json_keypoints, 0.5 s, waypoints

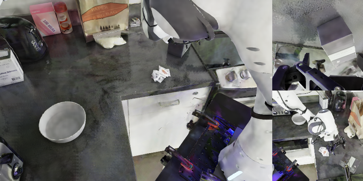R 460 -371 153, -1 -50 -87, 93 -33 18, 88. Camera 115 420 715, 40 -52 -75, -80 -61 0
{"arm": {"points": [461.4, -311.2, 257.5, 410.1, -352.6, 143.7, 509.9, -388.7, 162.9]}}

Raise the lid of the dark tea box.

{"arm": {"points": [472.4, -339.4, 263.3, 421.5, -377.2, 148.0, 516.4, -423.0, 171.7]}}
